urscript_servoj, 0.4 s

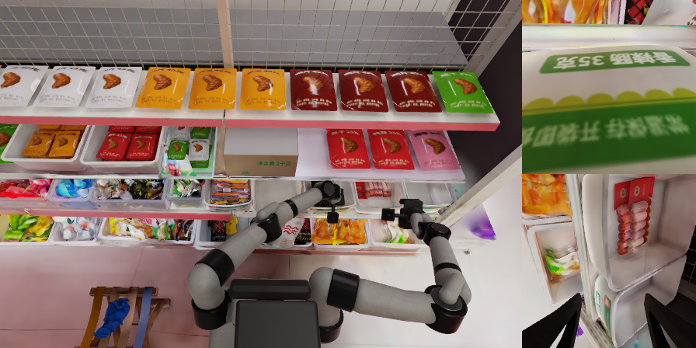R joints -67 100 -77 -94 -1 -16 -23, 383 -508 414, 62 0 -79, 79 0 62, 59. L joints -57 -40 -56 -27 -74 -27 -71, 487 -246 293, 34 10 -93, -6 99 9, 74. Camera -156 21 1486, 54 1 -84, 3 -100 1
servoj([-1.1663, 1.7527, -1.3492, -1.6476, -0.0177, -0.2818, -0.4059]) # right
rq_move(88) # right
servoj([-0.9871, -0.6905, -0.9856, -0.4734, -1.2875, -0.4728, -1.2465]) # left
rq_move(44) # left

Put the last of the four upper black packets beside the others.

rq_move(84) # right
servoj([-1.0963, -0.6135, -1.1830, -0.5806, -1.0359, -0.3832, -1.2524]) # left
